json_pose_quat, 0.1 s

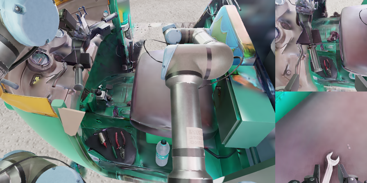R 731 -155 23, -46 -33 -82, -59 81 0, 33. L 372 300 537, 50 1 -87, 0 -100 -1, 87. Camera -122 1 840, 67 10 -74, 9 -99 -5
{"right": {"position": [0.731, -0.155, 0.023], "rotation": [0.283, 0.295, -0.908, 0.089], "gripper": 0.033}, "left": {"position": [0.372, 0.300, 0.537], "rotation": [0.006, -0.966, 0.002, -0.259], "gripper": 0.087}}

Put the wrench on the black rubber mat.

{"right": {"position": [0.730, -0.156, 0.022], "rotation": [0.282, 0.295, -0.908, 0.090], "gripper": 0.032}}
